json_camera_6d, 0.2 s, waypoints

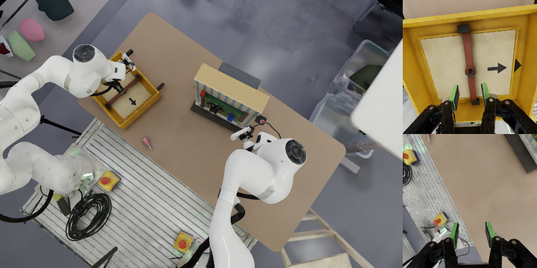R 133 122 1000, -33 23 92, 83 -40 39, 46. L -380 -217 1211, 1 14 99, 69 72 -11, 40. Camera 1267, 0 -14 -99
{"right": {"position": [0.133, 0.122, 1.000], "rotation": [-0.455, -0.889, 0.056, 0.828, -0.399, 0.394], "gripper": 0.046}, "left": {"position": [-0.380, -0.217, 1.211], "rotation": [0.726, -0.682, 0.091, 0.688, 0.718, -0.108], "gripper": 0.040}}

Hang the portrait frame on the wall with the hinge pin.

{"right": {"position": [0.112, 0.101, 1.013], "rotation": [-0.487, -0.866, 0.111, 0.824, -0.414, 0.386], "gripper": 0.046}, "left": {"position": [-0.379, -0.218, 1.211], "rotation": [0.728, -0.679, 0.094, 0.686, 0.720, -0.106], "gripper": 0.040}}
